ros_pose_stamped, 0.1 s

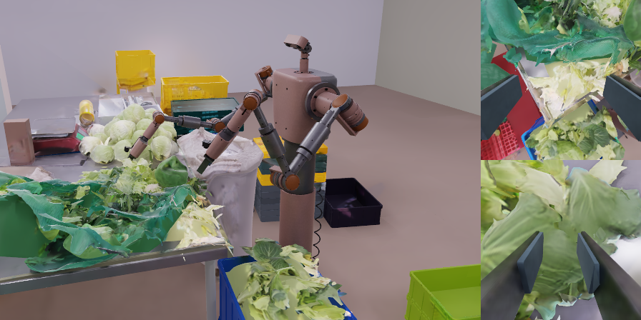R 805 -330 73, 64 -2 -77, -15 -98 -9, 31. L 577 367 287, 47 -33 -82, -58 -81 0, 78. Camera 942 1740 825, -32 -88 -34, -94 34 0
right_pose: {position: {x: 0.8047, y: -0.3296, z: 0.0726}, orientation: {x: -0.937, y: 0.087, z: -0.337, w: 0.019}}
right_gripper: {position: 0.0308}
left_pose: {position: {x: 0.5767, y: 0.3667, z: 0.2875}, orientation: {x: 0.908, y: -0.291, z: 0.286, w: 0.091}}
left_gripper: {position: 0.0775}

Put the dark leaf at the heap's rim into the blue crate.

right_pose: {position: {x: 0.7959, y: -0.3372, z: 0.0690}, orientation: {x: -0.930, y: 0.165, z: -0.327, w: 0.018}}
right_gripper: {position: 0.0476}
left_pose: {position: {x: 0.5766, y: 0.3668, z: 0.2874}, orientation: {x: 0.908, y: -0.291, z: 0.286, w: 0.091}}
